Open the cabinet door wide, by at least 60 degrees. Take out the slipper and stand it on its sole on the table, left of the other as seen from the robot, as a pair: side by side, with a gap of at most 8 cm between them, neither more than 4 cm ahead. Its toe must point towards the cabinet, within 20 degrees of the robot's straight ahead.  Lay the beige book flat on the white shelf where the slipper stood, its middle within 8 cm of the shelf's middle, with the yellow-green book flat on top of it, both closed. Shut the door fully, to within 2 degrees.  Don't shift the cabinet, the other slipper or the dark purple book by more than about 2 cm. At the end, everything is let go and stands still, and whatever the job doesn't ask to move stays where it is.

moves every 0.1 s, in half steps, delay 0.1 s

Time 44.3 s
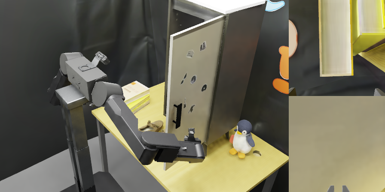C534 R554758535489520597599500511007e505703468 L423823720596504527496600499068e350770659

L515494513
L516494512
L515494513
L515494513
L513494512
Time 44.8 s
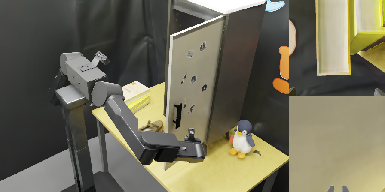C534 R554758535489520597599500511007e505703468 L424823720596504528496600499068e351770660

L507496508
L502498504
hold
hold
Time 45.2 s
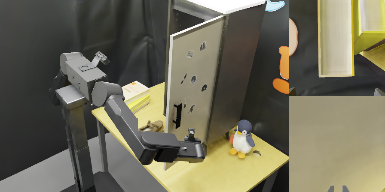C534 R554758535489520597599500511007e505703468 L425822721596503528497600499068e353771661

hold
L528500506501498498500
L555502513501496498500
L571500512
L565502506498498499500
L550506507
